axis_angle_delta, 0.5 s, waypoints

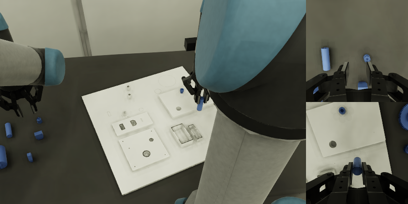R 434 -226 95, -1 0 -100, 0 -100 0, 15. L 495 281 69, 0 0 -100, 26 -97 0, 29. Camera -127 22 700, 68 -13 -72, -17 -98 1

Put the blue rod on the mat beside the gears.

right position: -7.6 -13.1 -0.3; rotation: -0.06 -1.00 -0.08 0.2; gripper: 0.2
left position: 0.7 -2.0 -1.7; rotation: -0.07 -0.98 0.21 0.2; gripper: 2.9
